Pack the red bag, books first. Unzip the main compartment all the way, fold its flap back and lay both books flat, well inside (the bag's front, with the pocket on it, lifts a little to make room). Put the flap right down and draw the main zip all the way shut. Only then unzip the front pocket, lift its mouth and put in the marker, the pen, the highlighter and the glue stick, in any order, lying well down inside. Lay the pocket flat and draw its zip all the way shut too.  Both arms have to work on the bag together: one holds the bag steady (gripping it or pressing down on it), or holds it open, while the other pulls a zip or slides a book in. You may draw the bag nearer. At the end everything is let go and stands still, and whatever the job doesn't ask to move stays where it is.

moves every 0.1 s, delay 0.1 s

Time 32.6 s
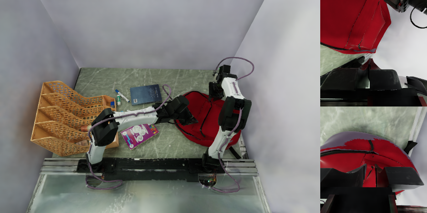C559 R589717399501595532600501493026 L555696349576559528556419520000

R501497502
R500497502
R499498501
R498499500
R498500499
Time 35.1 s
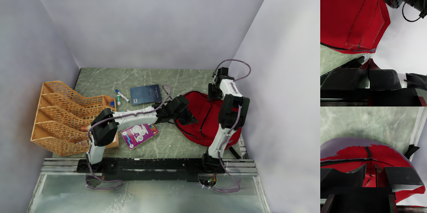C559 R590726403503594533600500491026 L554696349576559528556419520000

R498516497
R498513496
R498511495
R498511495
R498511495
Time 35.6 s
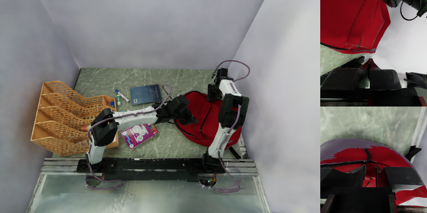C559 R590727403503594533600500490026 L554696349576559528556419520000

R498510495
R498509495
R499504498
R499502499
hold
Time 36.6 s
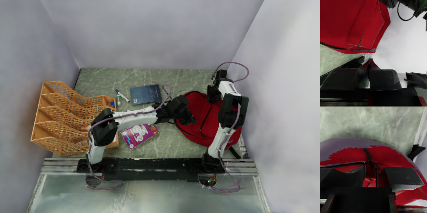C559 R590729402503594533599500489026 L554696349576559528556419520000

R499501499499500501475
R499501499499500501475
R500500499499500501484
R499501499499500501493
R499500499499500501493
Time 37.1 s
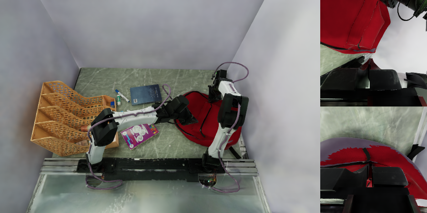C559 R590729402504594533599500489008 L554696349576559528556419520000

R499501499499500501493
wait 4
R499500499497507502493
R498500499494515504493
R497499498492522505493
R496499498491526505493
R496499498491527505493
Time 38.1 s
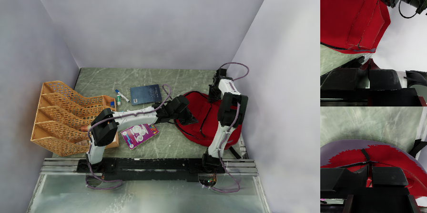C559 R590729403505596526597502474008 L554696349576559528556419520000

R496499498490528505493
R496499498490528504493
R496498497490529504493
R497498497490529504493
R497498497490529504493
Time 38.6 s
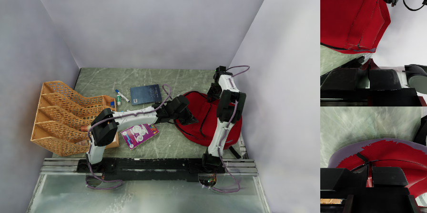C559 R588729403505599513583503445008 L554696349576559528556419520000

R498498497490529504493
R499497497490529504493
R500498497493522503493
R501498498496515502494
R501498498498508501494
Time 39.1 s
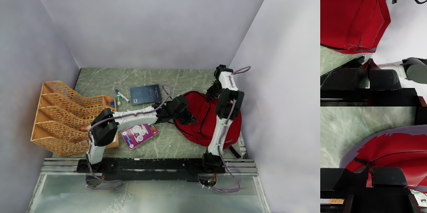C559 R587729404502600502564500423008 L554696349576559528556419520000

R502498498499504500494
R502498498
R502498498
R502498498
R502498498
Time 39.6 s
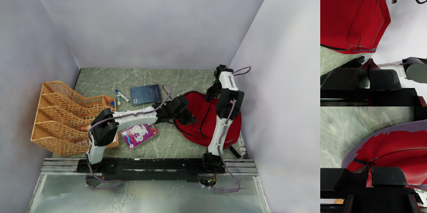C559 R587729404502600502562500421008 L554696349576559528556419520000

R502498498
R502498499
R502498499
R501498500
hold
hold
R501498500
R501498500
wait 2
R502499500
R501499500
hold
R501498500501500498514
R501498500502500497512
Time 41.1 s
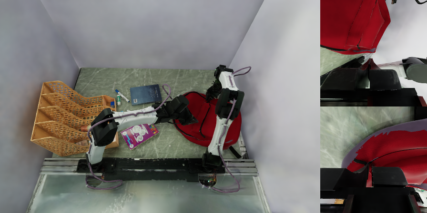C559 R587729403501600501562500421008 L554696349576559528556419520000

R502498501507500491511
R502497503512500486500
R502494506517500482500
R502490512521500479500
R502492516523500478500
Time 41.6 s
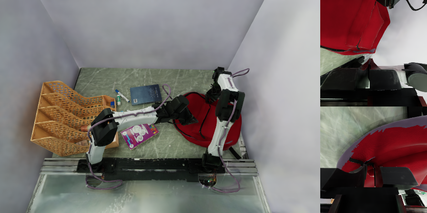C559 R587729399514599506563496422019 L554696349576559528556419520000

R503492517524501478500
R503492518524501478500
R503492518524502478500
R503492517524502478500
R502492516524502478500
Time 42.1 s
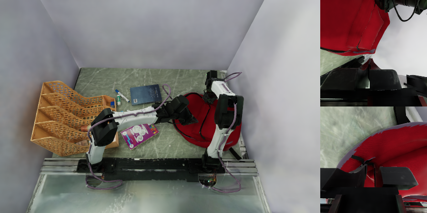C559 R587729400538589525563495423019 L554696349576559528556419520000

R502493515524502479500
R501493514524502479500
R500494513524501480500
R500495512523501480500
R499497512518501486500
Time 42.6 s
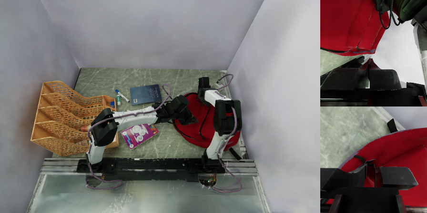C559 R588728400559569542562495422019 L554696349576559528556419520000

R499498511513501491500
R499499511510500497500
R498500510508500499500
R497501509507500500500
R497501508506500500500
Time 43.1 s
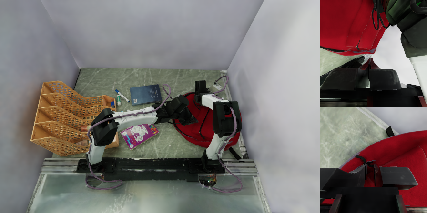C559 R588727401564561546561495421019 L554696349576559528556419520000

R497501507505500500500
R497501506504499500500
R497502505503499501500
R497502504
R497502503
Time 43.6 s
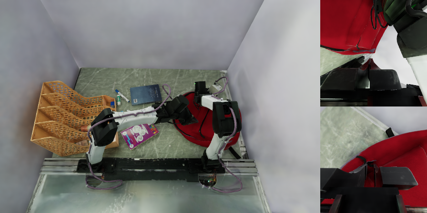C559 R588727403565558549561498421019 L554696349576559528556419520000

R497502502
R497502501
R498502500
R498502500
R498502500
R498502500
R498502500
R498502500
R498502500
R499502500
R499502500
R499502500499500500482
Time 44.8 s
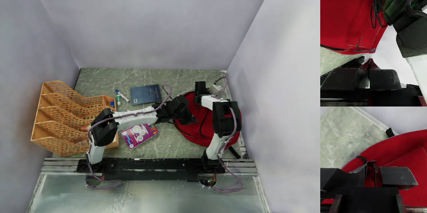C559 R588727403565558549561499421019 L554696349576559528556419520000

R499502500499499500482
R499501500499500500489
R501500497499501499494
R502500497499501499494
R501500497499500499494
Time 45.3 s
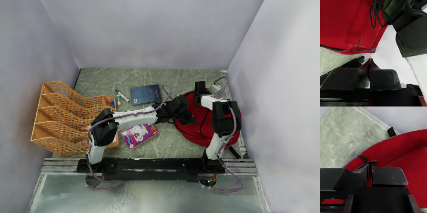C559 R587727404564558550562500421008 L554696349576559528556419520000

R501500497
R501501498
R501501498
R501500498
R501501498
R501501498
R501501498
R501500498
R501501498
R501500498
R501501498
R501500498
R501501498
R501501498
R501501498
R501500498
R501501498
R501500499496497505494 L511510503
R501499499492494510494 L521519506
R501499499491493511494 L524522507
R499497500489490516494 L527528510
R499497500488489518494 L529527509500500500500
R498497500489490516494 L528516510
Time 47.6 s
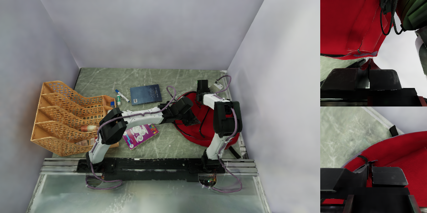C559 R588727404553570549567501426008 L563706352574562526558421521000

R498497499488490517494 L530517510
R498497499489490518494 L529521510
R499496500490491517494 L527517509
R500496501490491518494 L522523508
R500496501489490520494 L517526507
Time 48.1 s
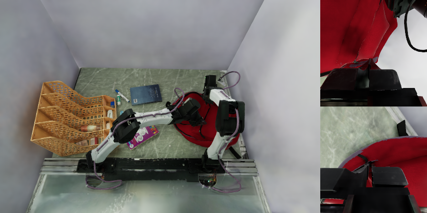C559 R587727403536582544575503434008 L572714354575561526558421520000

R501495502487490522494 L511525506
R501495502487489524493 L507525505501499497500
R501494501488490523493 L502522503501499497500
R501494501490491521493 L500521501
R501494501492492519493 L498524500
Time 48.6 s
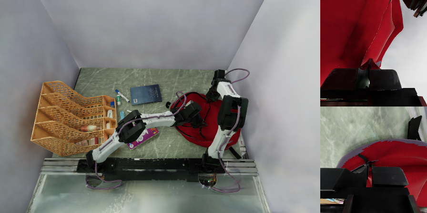C559 R588727403509595531582511443008 L575722355576560526557420519000

R501494501495495514493 L498521500
R501493501496496512493 L497520500
R501493501497497511493 L497519499
R502493502497497512493 L497519499
R502493503497497512493 L497520499
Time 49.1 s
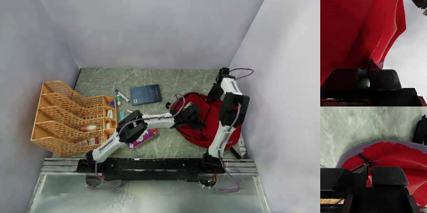C559 R588727403499597525584515447009 L574725355576559527556419519000

R502493503497497512493 L496521499
R502492503497497511493 L495523498
R502492503499498510492 L495523498
R502492503501499508492 L494522498498499503500
R502492504502500506492 L494522498498499504500
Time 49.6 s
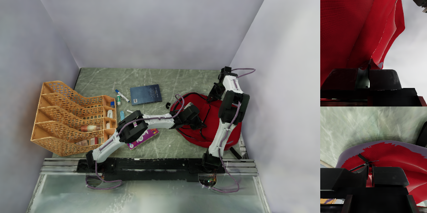C559 R588727403491598520584518449009 L575725355578556527554417518000

R502492504502501506492 L493522497498499504500
R503492505502501505492 L493522497498499504500
R502492505503501505492 L493523498498499504500
R502493506503501503492 L493522498498499504500
R501493506504500502492 L493521498498500505500
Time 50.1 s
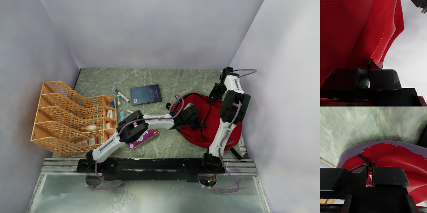C559 R589727402487597519583521448009 L576726355579555528552416518000

R499493506504500501492 L493521497498500506500
R498493506504499500492 L492520497498500506500
R498493506503500500492 L492520497498500506500
R498494505 L492520497498500506500
R498494505 L492520497498500507500
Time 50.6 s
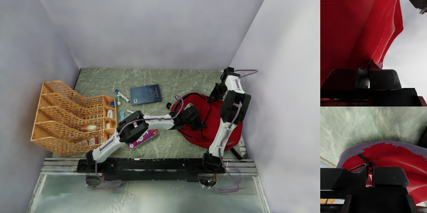C559 R589726402487597519583521448010 L576726355580554528551416518000

R498494504 L492520497498500507500
R498494504 L492520497498500507500
R499495504 L492520497498500507500
R499495504 L492520498498500507500
R500495503 L492520498498500507500
R500496503 L492520498498500507500
R500496503 L492520497498500507500
R500496503 L492520497498500507500
R500497503 L492520497498500507500
R500497503 L492520497498500507500
R500497503 L492520498498500507500
R500497502 L492520498498500507500
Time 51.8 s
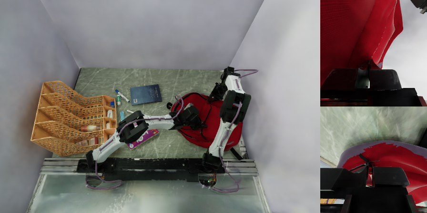C559 R589726403486597519583522448010 L576725355580554528551416518000

R493496508501496499492 L492520498498500507500
R486497514500491498492 L492520497498500507500
R479497518499487497492 L492520497498500507500
R472503519497484497492 L491522497497500508500
R470513515497481496492 L490523496497501508500
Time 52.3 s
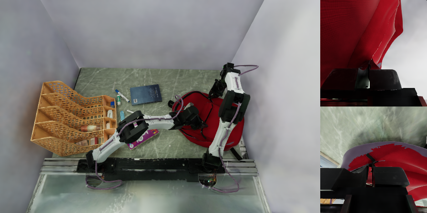C559 R584720408486597521587522456010 L576725356580552529549415518000

R472516512498480495492 L490523495497501509500
R475516507501479494492 L491522494497501508500
R478515505502480493492 L491521494497502508500
R482517504502482493492 L491521495497501508500
R488519502501486494491 L491520495497501508500
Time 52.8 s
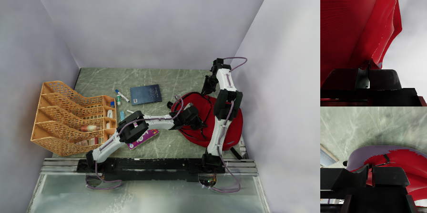C559 R574719412484596522595521475010 L576726356579553529550415518000

R491519502500488494491 L492519495497501507500
R493520502500489494491 L492518496498501507500
R491520502500489494491 L492518496498501507500
R489520503500488494491 L492518495498502507500
R488520503500488494491 L492518496498502507500
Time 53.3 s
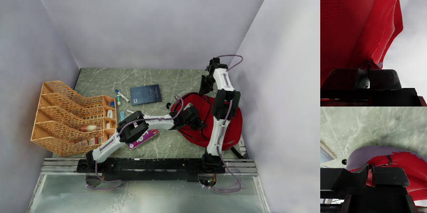C559 R572719412484596522597520484010 L576726356579554529550416518000

R488519503500488494491 L493518495498502507500
R489519503500490494491 L493518495498502507500
R490519503499492495491 L493518495498502507500
R492519503499494495491 L493518495498502507500
R494520502499495495491 L493517495498502507500
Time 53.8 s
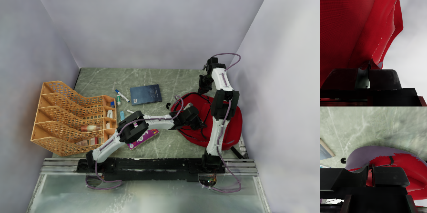C559 R570719412484596522598519489010 L576726356579554529550416518000

R500500500500500500491 L493517495498502507500
L493518495498502507500
L493518495498502507500
L493518495498502507500
L493518495498502507500
L493517495498502507500
L493518495498502507500
L493518495498502507500
L493518495498502507500
L493518495498502507500
L493518495498502507500
L493518495498502507500
R491502500500492496491 L493518495498502507500
R483505500500485493491 L493518495498502507500
R474505499501478492491 L493518495498502507500
R468506498502474491491 L493518495498502507500
R467508496502473491491 L493517495498502506500
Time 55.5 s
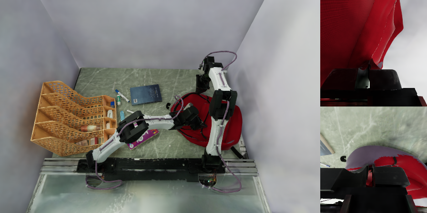C559 R563717412484596521599515507010 L576726356579554529550416518000

R467509494503473491491 L493518495498502507500
R477510495502480492491 L493518494498502507500
R479512493500482493491 L493518494498502507500
R482512492498483493491 L493518494497502506500
R483512491498484493491 L493518494497502506500
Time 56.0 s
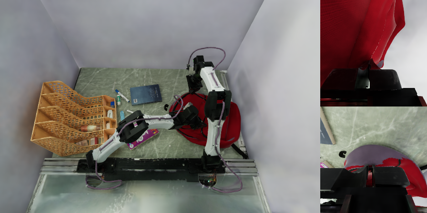C559 R555716411484596521596510528010 L576726357579554530550416519000

R486514492497487494491 L493518494497502506500
R486514491497488494491 L493518494498502507500
R488514491497489495491 L493518493498502507500
R488515490497489495491 L493518493497502506500
R487516490497489495491 L493518493498502506500
